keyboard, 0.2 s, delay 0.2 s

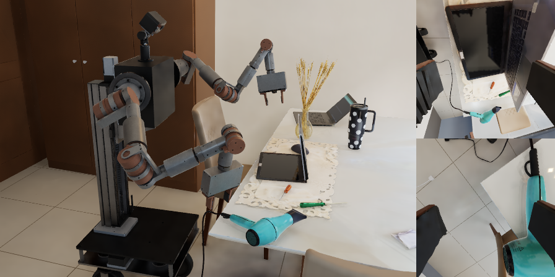R 35 725 1332, -12 98 17, 79 -1 61, 72. L 341 565 2093, 14 94 -30, 94 -22 -25, 72. Base. Camera 873, 0 34 94, 100 0 0

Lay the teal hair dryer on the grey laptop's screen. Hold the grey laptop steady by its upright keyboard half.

B 9 2 0.3
